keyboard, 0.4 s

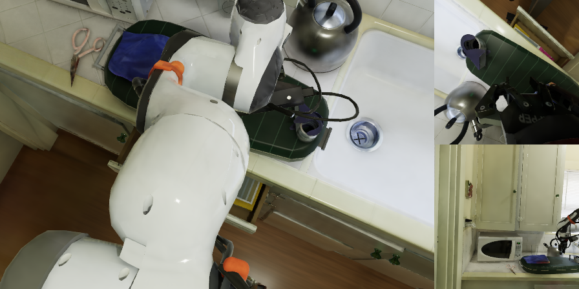R 69 836 361, 3 100 2, -98 3 -17, 60. Camera 997, 0 96 28, 100 0 0

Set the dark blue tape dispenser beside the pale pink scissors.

> d44 r1 s16 k1 q3 x1
